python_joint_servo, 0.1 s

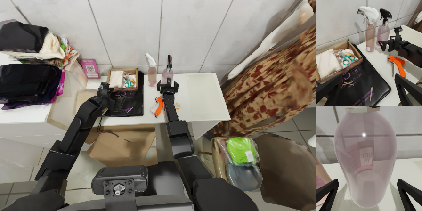R joints -34 -3 5 -44 -3 -10 2, 679 -175 54, 97 -7 -24, -8 -100 -2, 98. L joints 23 -28 -25 112 39 1 -53, 478 114 236, 73 -53 -43, -58 -81 1, 85. Camera 108 -59 816, 45 -5 -89, -5 -100 2
right.servo_j([-0.602, -0.049, 0.087, -0.766, -0.058, -0.168, 0.036])
right.gripper.move(0.098)
left.servo_j([0.406, -0.491, -0.442, 1.952, 0.685, 0.011, -0.921])
left.gripper.move(0.085)

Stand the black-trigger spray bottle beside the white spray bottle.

right.servo_j([-0.433, -0.024, 0.104, -1.112, -0.028, -0.173, 0.177])
right.gripper.move(0.100)
